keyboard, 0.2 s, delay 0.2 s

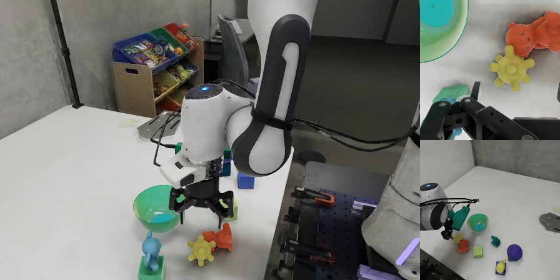R -21 537 489, -3 100 0, 99 3 -14, 88. Camera 657, 0 52 85, 100 0 0

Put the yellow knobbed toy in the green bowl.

> a1 f24 w1
